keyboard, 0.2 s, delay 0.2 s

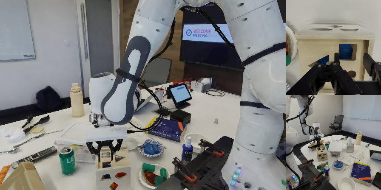R -134 485 583, 1 100 -1, -97 1 -22, 45. Camera 648, 1 34 94, 100 -3 0

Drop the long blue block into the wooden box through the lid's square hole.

> r22
